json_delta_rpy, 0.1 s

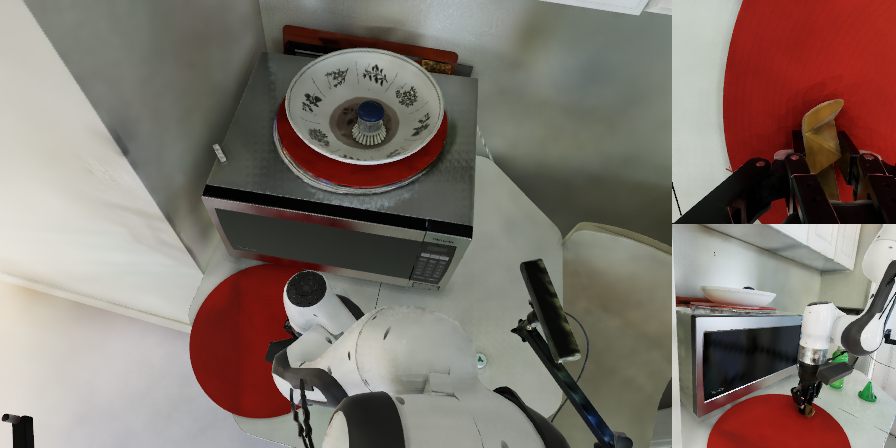R 510 6 17, 1 0 -100, 45 89 0, 24. Camera 226 -11 1039, 50 -6 -86, -13 -99 0

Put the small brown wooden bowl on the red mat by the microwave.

{"arm": {"position": {"x": 2.0, "y": 0.8, "z": 1.7}, "rotation": {"roll": 0.0, "pitch": -0.4, "yaw": 0.1}, "grip": 0.60}}
